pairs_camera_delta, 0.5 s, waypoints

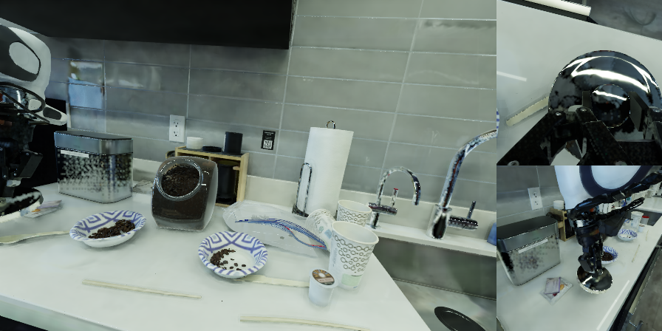R -537 55 419, -9 99 -10, -99 -10 -7, 42. Camera 301, 11 -98 -18

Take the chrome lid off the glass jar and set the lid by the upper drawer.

position x=-73 y=+16 z=+12 rotation rx=-7.9 ry=-1.6 rz=-1.5 grip=-40
